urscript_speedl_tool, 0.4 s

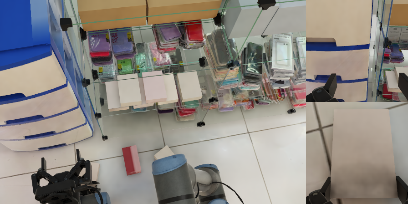R -262 1506 191, 6 89 45, 99 -1 -12, 87. L -221 828 187, -24 33 91, 97 0 26, 88. Camera 1527, 3 92 39, 100 -4 0

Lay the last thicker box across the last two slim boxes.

speedl(in_tool([0.023, -0.001, 0.010, 0.02, 0.09, 0.01]), a=5) # right
rq_move(54) # right
speedl(in_tool([0.000, 0.000, 0.000, 0.00, 0.00, 0.00]), a=5) # left
rq_move(0) # left
